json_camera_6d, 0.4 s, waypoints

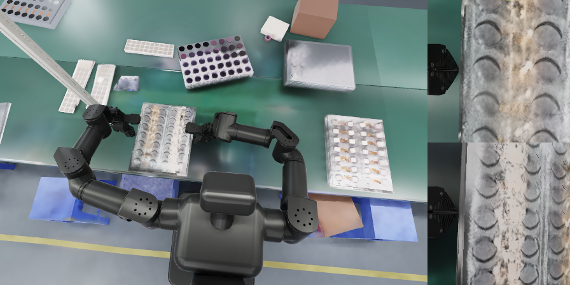R -106 -10 1207, -44 26 86, 6 -95 32, 0. L -471 -50 1209, 3 32 95, -7 95 -32, 0. Camera 1177, 1 -31 -95
{"right": {"position": [-0.106, -0.010, 1.207], "rotation": [-0.895, -0.192, -0.403, 0.060, -0.946, 0.317], "gripper": 0.000}, "left": {"position": [-0.471, -0.050, 1.209], "rotation": [0.997, 0.057, -0.048, -0.069, 0.946, -0.316], "gripper": 0.000}}

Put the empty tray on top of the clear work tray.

{"right": {"position": [-0.097, -0.030, 1.147], "rotation": [-0.893, -0.192, -0.408, 0.061, -0.948, 0.311], "gripper": 0.046}, "left": {"position": [-0.482, -0.071, 1.152], "rotation": [0.998, 0.051, -0.039, -0.061, 0.949, -0.311], "gripper": 0.045}}
